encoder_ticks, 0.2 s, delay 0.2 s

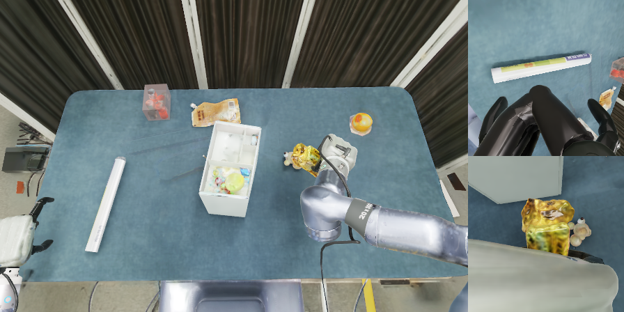R joints 74 -67 32 -102 44 81 -52, 474 -236 209, 6 40 -91, 94 -34 -9, 36, tips -20 102 109, -42 133 131, -36 79 73, -54 75 74, -70 76 61. L joints -3 -63 -3 -96 83 86 4, 309 455 193, 41 -24 -88, 89 -8 44, 98, tips 25 77 129, 39 163 131, 40 84 70, 54 79 61, 67 79 52. Camera 203 -17 854, 40 1 -91, 1 -100 0
2888,1283,2413,882,2545,2975,1453,36,-20,102,109,-42,133,131,-36,79,73,-54,75,74,-70,76,61,2018,1327,2019,951,2990,3024,2095,98,25,77,129,39,163,131,40,84,70,54,79,61,67,79,52

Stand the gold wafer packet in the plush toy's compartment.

2820,1447,2582,842,2663,2827,1450,0,-21,102,109,-42,133,131,-36,79,73,-54,75,74,-70,76,61,2018,1327,2019,951,2990,3024,2095,98,25,77,129,39,163,131,40,84,70,54,79,61,67,79,52
